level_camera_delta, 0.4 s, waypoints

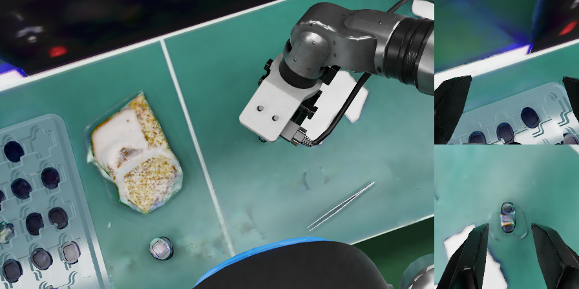R 76 619 169, -20 93 -32, -82 2 57, 37. L -315 553 154, 5 61 79, 100 -3 -4, 82. Camera 661, 0 98 21, 100 0 0

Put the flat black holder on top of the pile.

R498531496500500500499
